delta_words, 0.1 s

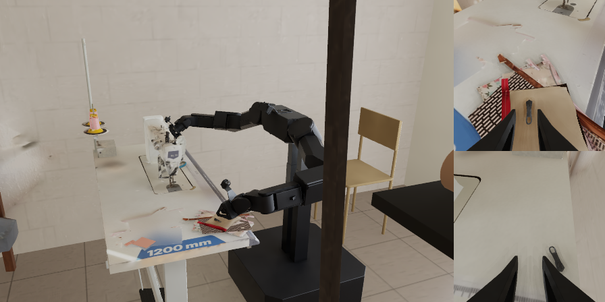R -375 771 2315, -72 58 -39, -47 0 88, 27. L -22 742 1350, -65 57 51, 62 0 79, 24. Base. Camera 805, 0 34 94, 100 0 0

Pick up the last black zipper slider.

R left 7 away 12 cw 1 open 1 L right 0 open 1 B500500500
